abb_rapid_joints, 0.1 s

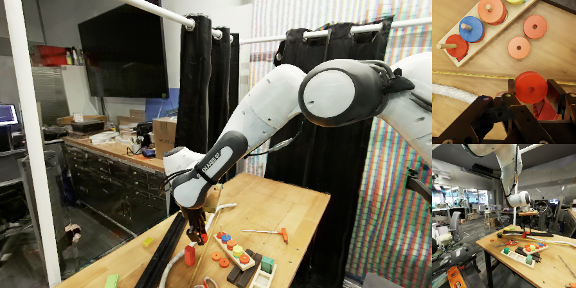R joints 6 43 5 -95 -20 128 -13, 644 73 94, -9 -23 -97, -59 79 -14, 36. Camera 136 468 606, 71 -65 -25, -68 -74 -1
MoveAbsJ [5.6,42.7,5.2,-94.7,-19.9,128.5,-12.7], vmax, fine, tool0;
g_MoveTo 35.6;

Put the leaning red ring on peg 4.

MoveAbsJ [-0.8,39.6,6.3,-98.5,-13.7,130.8,-15.3], vmax, fine, tool0;
g_MoveTo 0.1;
